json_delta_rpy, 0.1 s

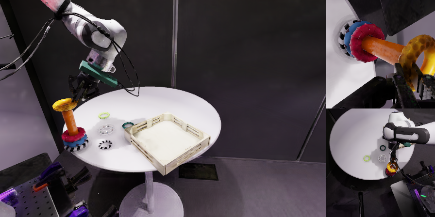R 354 212 224, -57 22 -79, -74 27 61, 17. Camera 180 -485 528, 61 63 -48, 72 -69 0

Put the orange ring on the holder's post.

{"arm": {"position": {"x": -0.5, "y": 0.1, "z": -6.2}, "grip": 0.00}}
